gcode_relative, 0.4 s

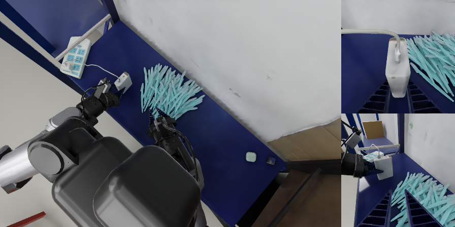R 247 182 161, 34 91 -26, 93 -36 -3, 27. L 236 381 85, 88 6 -47, 7 -100 1, 29. Camera 147 -8 1126, 14 13 -98, 67 -74 0

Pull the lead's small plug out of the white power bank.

T1 G91 G1 X-34.0 Y55.2 Z-6.6 A3.2 B-2.0 C6.8 S26.1
T2 G91 G1 X-38.0 Y-36.8 Z-4.1 A0.8 B-2.6 C-10.7 S0.0
